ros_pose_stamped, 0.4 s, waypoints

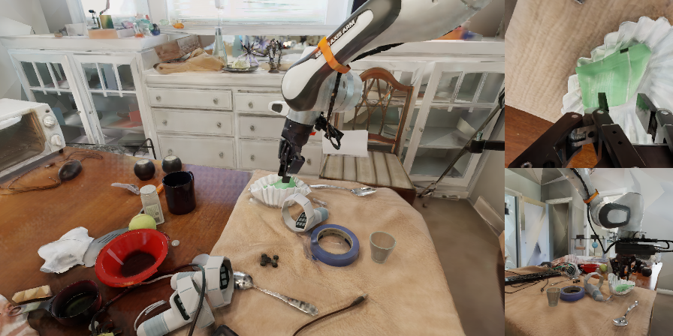R 662 -91 79, 15 17 -97, -68 73 2, 34. Camera 384 532 507, 45 -73 -51, -85 -52 -1
pose: {position: {x: 0.6619, y: -0.0908, z: 0.0791}, orientation: {x: -0.362, y: 0.925, z: 0.051, w: 0.101}}
gripper: {position: 0.0345}

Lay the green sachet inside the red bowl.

pose: {position: {x: 0.6603, y: -0.0934, z: 0.0571}, orientation: {x: -0.360, y: 0.926, z: 0.041, w: 0.108}}
gripper: {position: 0.0347}
